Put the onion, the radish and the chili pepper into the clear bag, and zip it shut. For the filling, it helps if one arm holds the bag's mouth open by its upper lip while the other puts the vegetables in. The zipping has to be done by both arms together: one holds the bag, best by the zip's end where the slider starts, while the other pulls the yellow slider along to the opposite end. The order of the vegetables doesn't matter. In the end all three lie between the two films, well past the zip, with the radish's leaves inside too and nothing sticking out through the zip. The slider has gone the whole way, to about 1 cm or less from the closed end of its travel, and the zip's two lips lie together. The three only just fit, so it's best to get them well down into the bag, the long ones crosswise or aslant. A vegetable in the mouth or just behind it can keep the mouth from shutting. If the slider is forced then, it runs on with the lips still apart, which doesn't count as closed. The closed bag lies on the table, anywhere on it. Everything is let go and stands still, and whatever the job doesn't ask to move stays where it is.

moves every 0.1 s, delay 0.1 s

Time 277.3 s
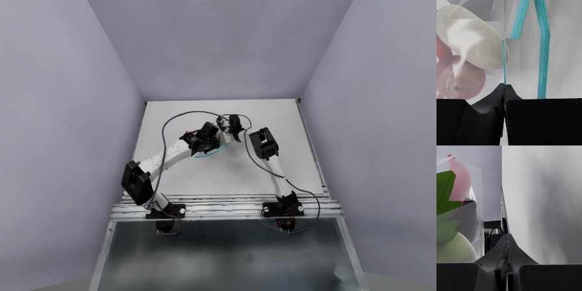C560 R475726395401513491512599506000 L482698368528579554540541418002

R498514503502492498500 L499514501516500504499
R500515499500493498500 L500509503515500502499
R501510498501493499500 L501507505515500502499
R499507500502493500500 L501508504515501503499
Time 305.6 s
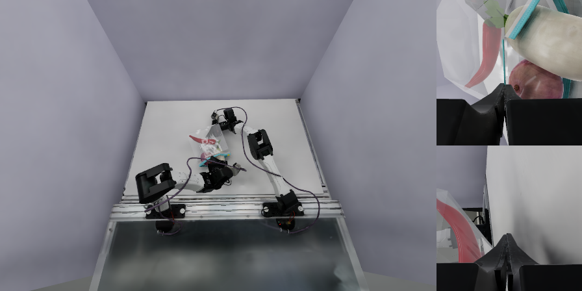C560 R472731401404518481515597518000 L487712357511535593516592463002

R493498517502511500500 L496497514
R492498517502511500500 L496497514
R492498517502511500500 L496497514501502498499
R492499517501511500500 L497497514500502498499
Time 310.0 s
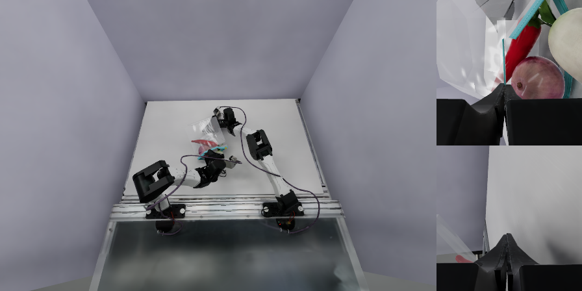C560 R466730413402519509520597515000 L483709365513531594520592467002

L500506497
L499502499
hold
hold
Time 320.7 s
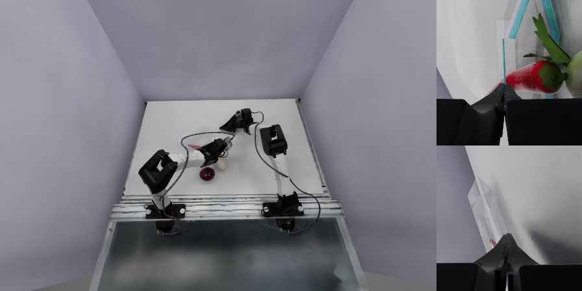C560 R495733421413537534531593478000 L475718379494559581545574450002

R501470502505500501500 L494493509503494500499
R500470503505500501500 L495493508503495500499
R500470503505500501500 L494493508503495500499
R500470503506500501500 L494493508503495500499
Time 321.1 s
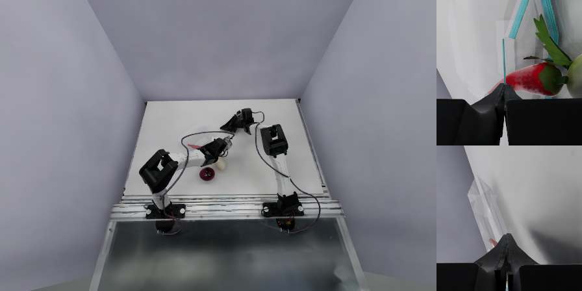C560 R496733421414538534532592478000 L475718379493559580546574450002

R500471503506500501500 L495494507503495500499
R500478503505500501500 L496495505502497500499
R500491501 L498498502
R500503500
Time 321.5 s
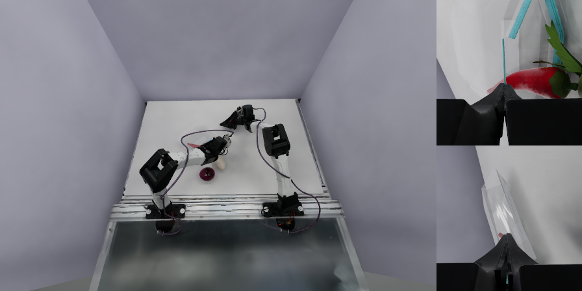C560 R496724422413534536530594484000 L474716381490557582548575454002

R500509499
R500509499
R500509499
R500508499
R500507500
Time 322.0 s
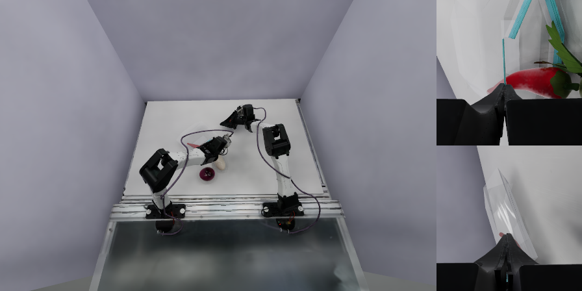C560 R496724422413534536530594484000 L473716381490557582548575454002

R500507500
R500506500
R500506500
R500506500
R500506500 L496498505498500500499
R500506500 L492497509497500499499
R500503500 L489496513495500499499
L488496513494501499499
R500498501 L491495511492503499499
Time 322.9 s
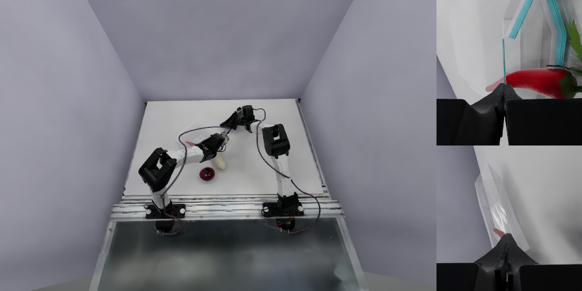C560 R496726422414535536531593482000 L470715384487558580550574455002

R500497501 L492494510491504499499
R500497501 L492491508488504498499
R500497501 L492488506485504497499
R500497501 L492485503482504496499
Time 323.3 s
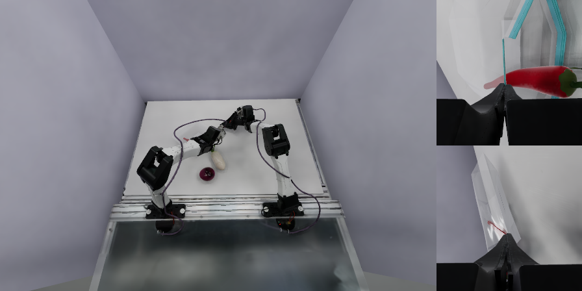C560 R496726422414535536531593482000 L466711389488564576553569451002

R500498501 L492485501480504495499
R500498501 L490489497478504495499
R499498500 L489493494476504495499
R499498500 L487496490476503495499
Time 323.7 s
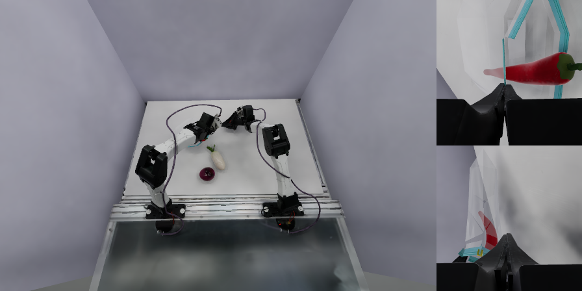C560 R496726422414535536531594482000 L462702395492573568558559444002

R500498500 L486496488476503493499
R501495486503499496515 L487497486478502493499
R502492471506499493515 L489498486480503493499
R504487458508498489514 L491499486482503493499
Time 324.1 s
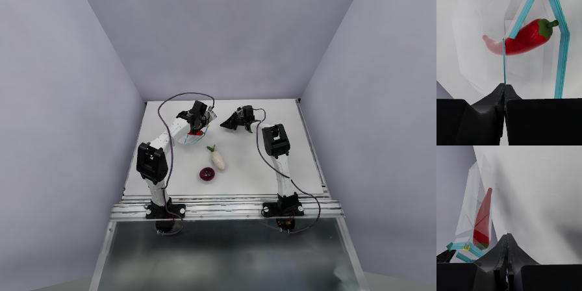C560 R497728420414537536532593482007 L456697397495583555563545437002

R502473467511498491500 L496502486485504495499
R497461470516497491516 L496501487486504494499
R496466465516496490516 L496499489486503494499
R498477454514496487512 L495496491486503493499
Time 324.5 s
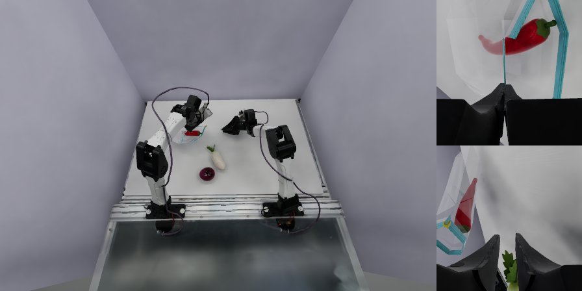C560 R500725410418542538541590488024 L452695396499589546566535434002

R498483463511497489500 L496497492488503494499
R499484464512497489516 L496498489489504494499
R501486462512497488516 L497499488489504494499
R503489453511497486511 L496497489490504493499
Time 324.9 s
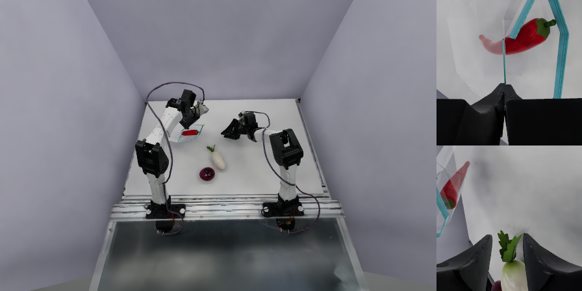C560 R500722398421547539551586499040 L448692396502592539569527433002

R500487463510497489500 L498498492492503494499
R501487463511498489516 L498498491492504494499
R503491461510498488516 L499498491492504493499
R506496452510498486512 L498497492492504492499
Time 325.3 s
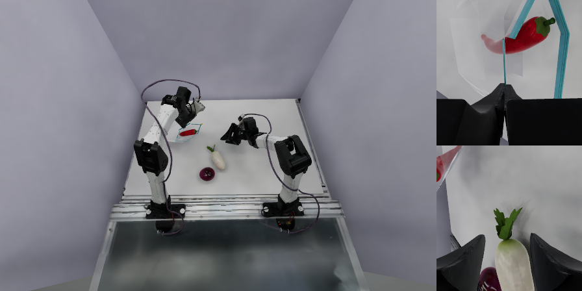C560 R501720387425551542559580508055 L445690396505593536571521433002

R503493463509498489500 L499498492493504493499
R503493464510498488510 L499498491494504493499
R506498462510499487510 L500497491493504493499
R508503452509499485508 L499496492493504492499
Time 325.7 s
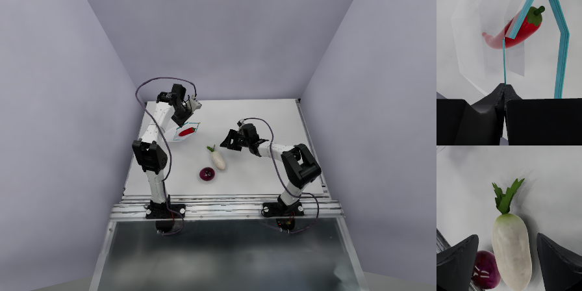C560 R502718376429554545567573517067 L442688396509594533573516433002

R506502461507499488500 L500496493494504493499
R507501464508499488500 L503501491495504494499
R509504465509500486500 L507504490495505495499
R511508456509500484500 L509504492496505496499
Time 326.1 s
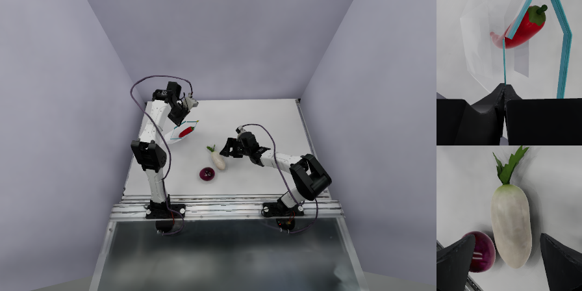C560 R503718364433557548573564525071 L440686396512594531574512434002

R509505463508500487500 L509504493496505496499
R510505470507501488500 L508504493496505497499
R512508477506502489500 L507504494497504497499
R512510476505502489500 L506503496498503498499
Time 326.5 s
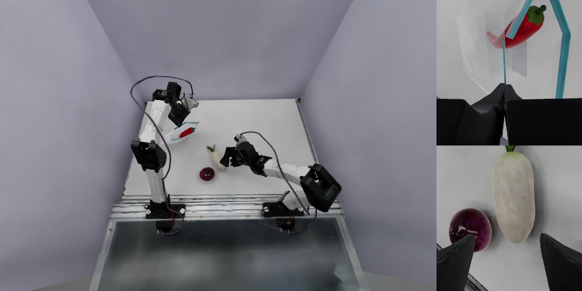C560 R503718353438559551578554533071 L441686395514595529573510432002

R511509478504501490500 L504503498
R510506482504502492500 L502503499
R510506486503502493500 L500503499
R510507486503502493500 L500503499
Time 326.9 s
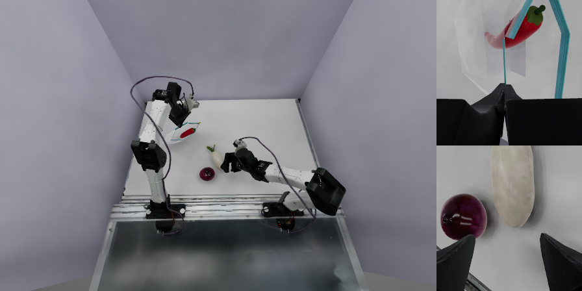C560 R504719347441561554581547536071 L442687394517595528571508430002

R509506487502501494500 L500502499
R508506487502501494500
R508505487502501494500
R508506489501501495500
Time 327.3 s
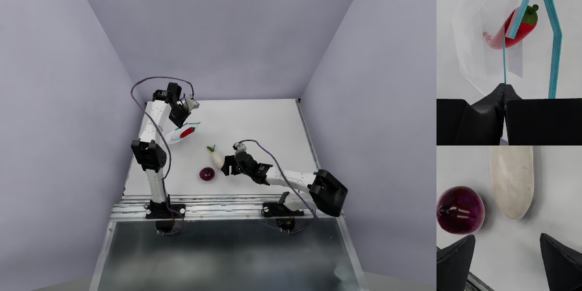C560 R505720344443561555582543537071 L442687394517595527571507430002

R508505492501502496500
R509505495500502496500
R508505495500502497500
R507504495500501497500
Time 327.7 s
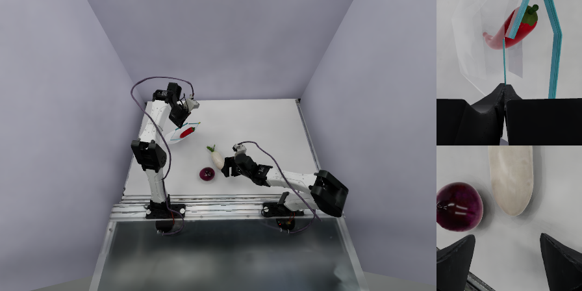C560 R505720343445561556583541537071 L442687394517595527571507430002

R506503495
R505503496
R503502497
R502503499
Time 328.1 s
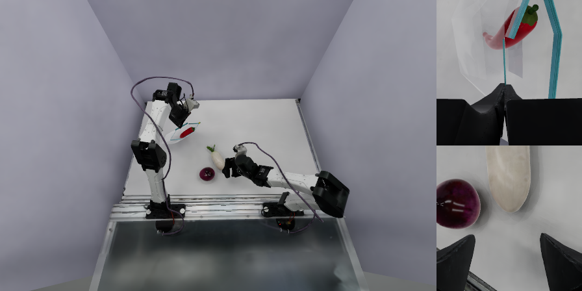C560 R507720342446562557584539537071 L442687394517595527571507430002

R501502499
hold
hold
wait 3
R492506511500498501500 L498498498505500495499
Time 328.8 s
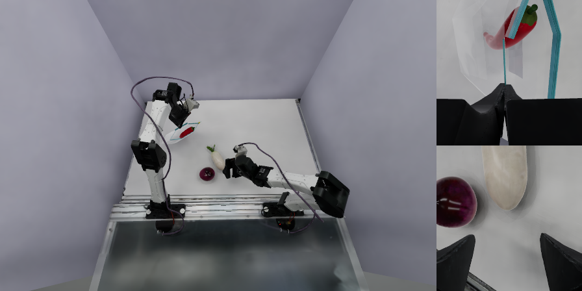C560 R507721342447563557585538537071 L441687394516595527571508430002

R485513522500497501500 L495497496510500490499
R478519529500496501500 L494494493515500485499
R473517534501495502500 L493479498523500481499
R466505533503495506500 L496469505528501479499
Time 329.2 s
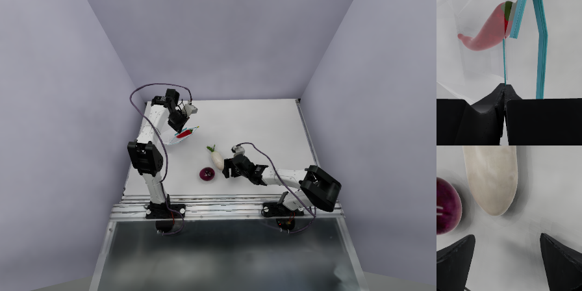C560 R507730345450568554587535535071 L439693389521594526573503432002

R462496533505495508500 L500469507529503479499
R466494528505496508500 L503475508528504479499
R471495525505497507500 L503479506527505479499
R480496518504497505500 L503479506528505479499
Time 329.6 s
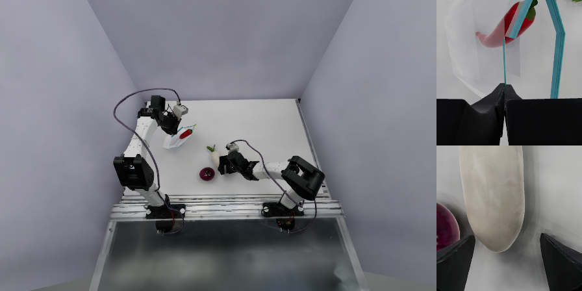C560 R500734351448567553585537537071 L435690386534583544576503436002

R485495514503498504500 L503476506529505479499
R490496510502498503484 L503474506530505480499
R492496509501498502484 L503472506530505480499
R492495508501498503470 L505473508524505484499
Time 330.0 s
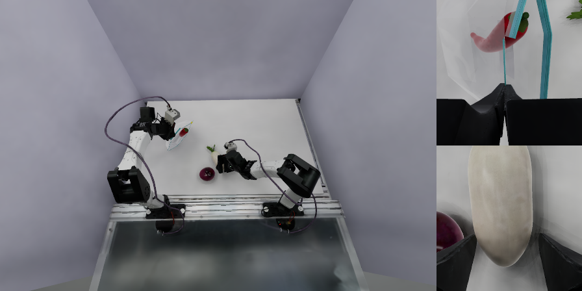C560 R498734353446565554584537539062 L432691383546567558578501437002

R492494509501498503481 L507473509519505489499
R492493508502498503486 L510475510514505493499
R493493507502499502486 L509480506511505495499
R494494504502499502486 L507483503508504496499
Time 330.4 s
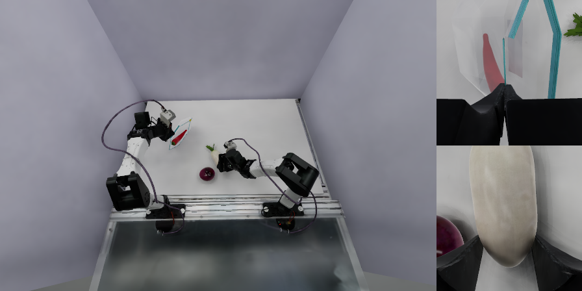C560 R497734354445564554584538539052 L432689384552556565577502436002

R497496502 L507485501507504497499
L505487500506503497499
R502486498 L503490500504502498499
R504471497 L501495500
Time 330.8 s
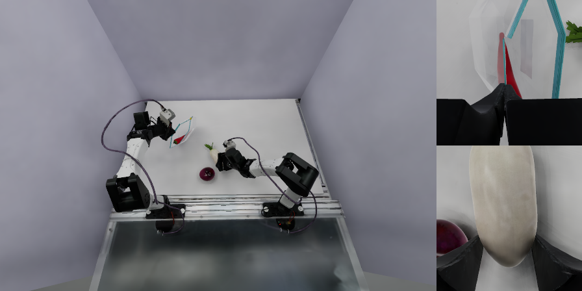C560 R495732355444563554583539541052 L433686385555551566575504434002

R505469497
R506457496 L498502501
R509457493 L498502501
R511469491497500497490 L498502501
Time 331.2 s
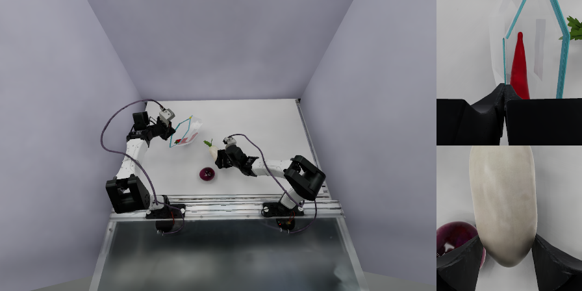C560 R495722356442560555582540541052 L434684385556549567575504434002

R512476490501497491490 L499502500
R512484490505494484490 L499502500
R512487489508492479490
R512484489512490476490
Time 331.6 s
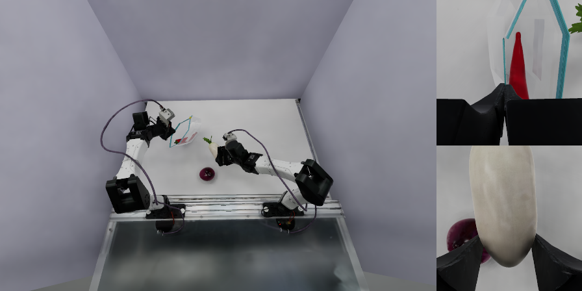C560 R496714355444562555582535545052 L434684385556549567575504434002

R512481490514490475490
R515480492515490475490
R516480494515491474490
R518481494516491474490
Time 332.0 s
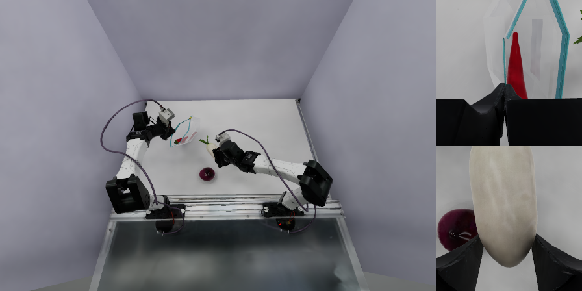C560 R495709354449565556580513558052 L434684385556549567575504434002

R518481494516491474490
R518482494516491474490
R518483495516491474490
R517482496517491474490
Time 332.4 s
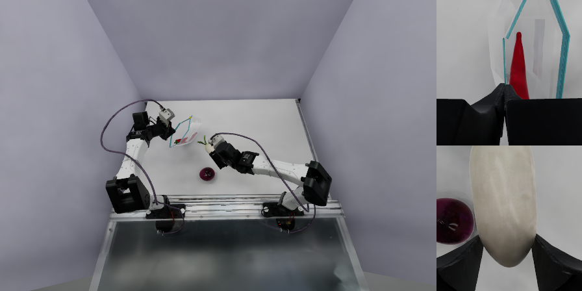C560 R496703353455566560573488567052 L434684385556549567575504434002

R517483496517491474490
R517484496517491473490
R517485497516492473490
R517486497516492473490
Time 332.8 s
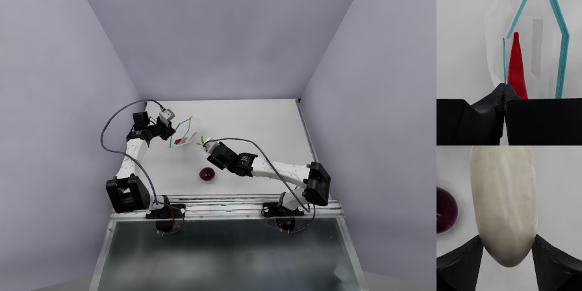C560 R497697352460564566560464571052 L434685385556549566575504434002

R516488497517492473490
R516490497517492472490
R516490497517492472490
R515489498517492472490
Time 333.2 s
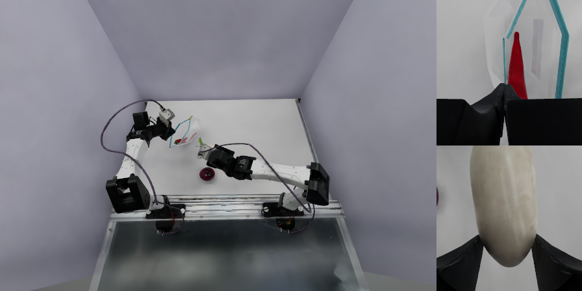C560 R499693351465561571543443570052 L433685385556550566575504434002

R515488499517492473490
R514487498518492473490
R514488498518491473490
R514489497518491473490
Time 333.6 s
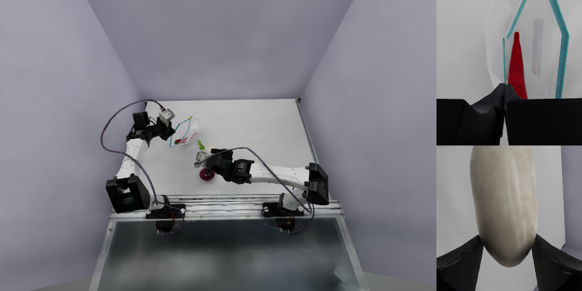C560 R499689350469557576521426564052 L433685385556550566575504434002

R514491498518491473490
R515493497518492473490
R515494497518492473490
R515493496518492474490
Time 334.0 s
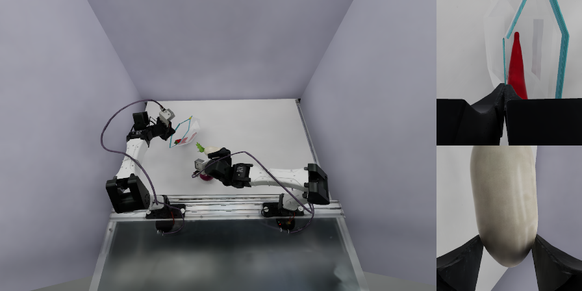C560 R500686350472552581497415553052 L433685385556550566575504434002

R515492496519491475490
R515491496519491476490
R514489497515494483490
R512488498511498490490
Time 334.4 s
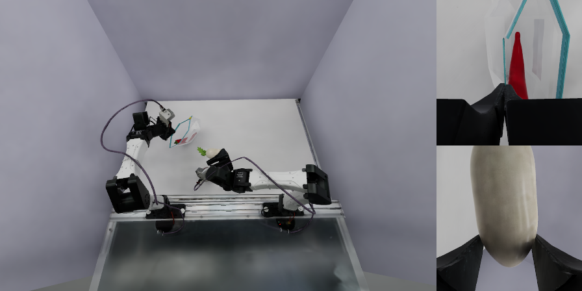C560 R500686349473546584472412539052 L433685385556550566575504434002

R511491498507501495490
R512495497505502496490
R512497497504502497490
R512498497503502497490
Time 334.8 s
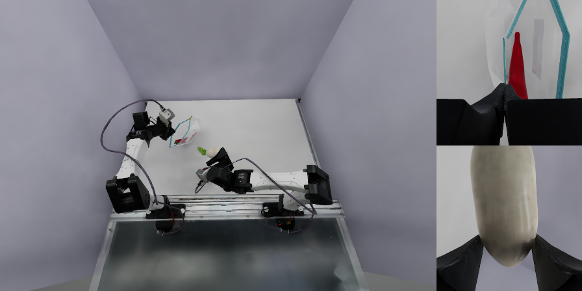C560 R500683350473543586467412534052 L433685385556550566575504434002

R511499497503502498490
R508499498
R505501499
R502502500
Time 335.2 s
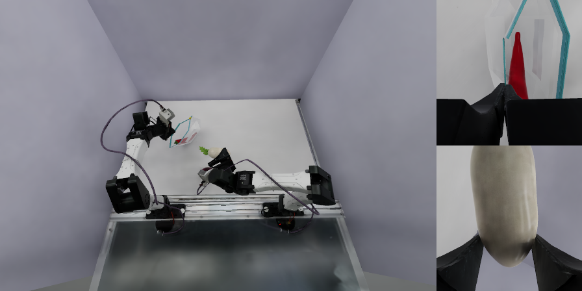C560 R503682349475541588466411531052 L433685385556550566575504434002

R501502500
R500502500
R500502500
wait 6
L503500501495500506499
L506500502490500511499
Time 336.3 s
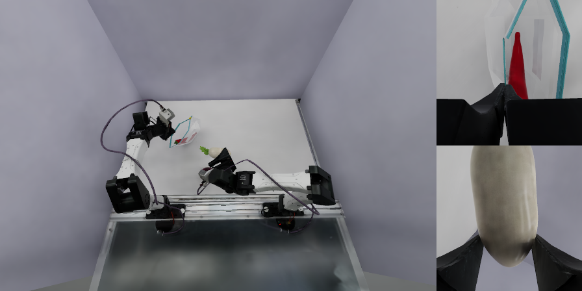C560 R503682349475540588466411531052 L433685385556550566575504434002

L508500502485500516499
L511506498481501518499
L508512492478500520499
L505515489477499521499
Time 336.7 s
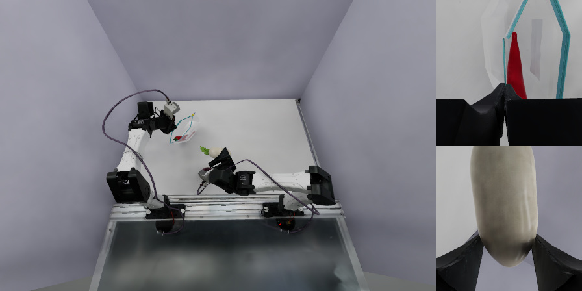C560 R503682349475540588466411531052 L436681389549562561575506434002

L504515487477499522499
L503514486477500522499
L504512485477500523499
L504512484477500523499
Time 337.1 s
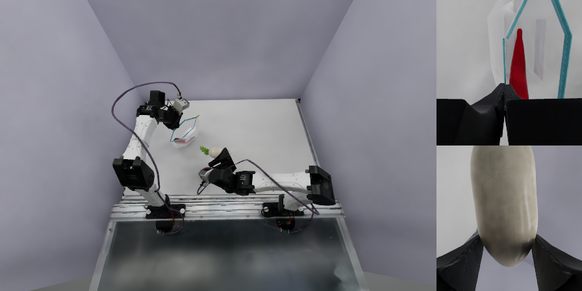C560 R503682349475540588466411531052 L440681391536580548573508433002

L503511482478500523499
L502510480479499521499
L499508479481498518499
L499507479482498518499
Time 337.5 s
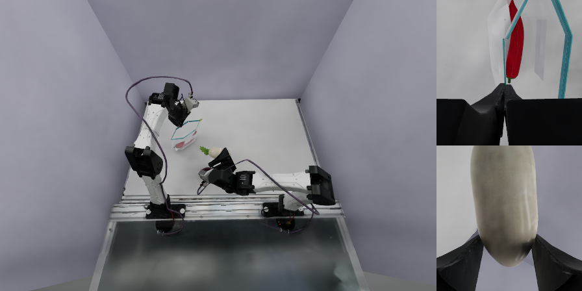C560 R503682349475541588466411531052 L444682392521592535570511430002

L500505480482498518499
L501505481483499517499
L499506481486499513499
L495506478488499510499
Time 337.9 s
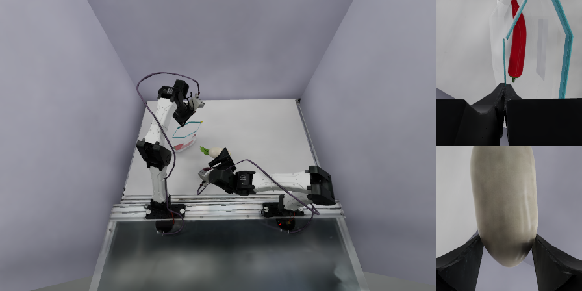C560 R503683349475541588466411531052 L446682392508596525569512429002

L494501483491498507499
L496500488494499505499
L498500491495499504499
L501500494496500502499
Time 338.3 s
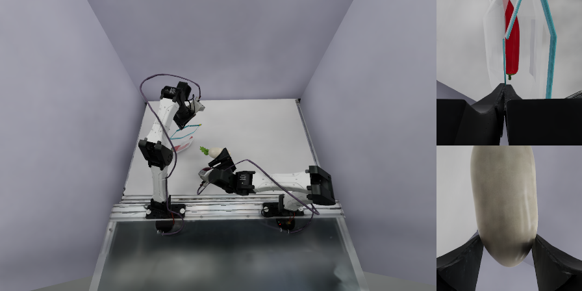C560 R503683349475541588466411531052 L445683388503598519569512429002

L502500496497500501499
L501499497497500501499
L500500498
hold
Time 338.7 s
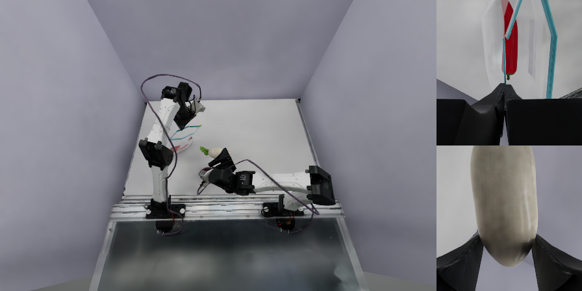C560 R503683349475541588466411531052 L445683388502598518569512429002

hold
L498503502504500494499
L496504506509500487499
L496504512515499481499
L498494524525499476499
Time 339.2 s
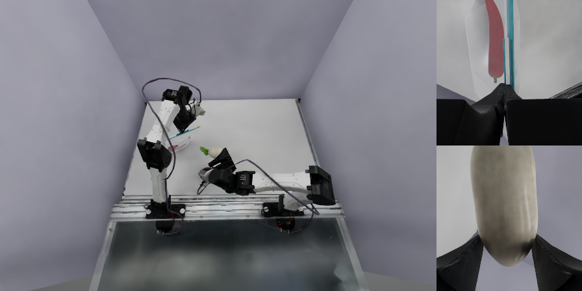C560 R503683349475541588466411531052 L445688384504599513570507429002

L504496530530500475499
L512503528531502476499
L523506522526504481499
L528504518522504486499
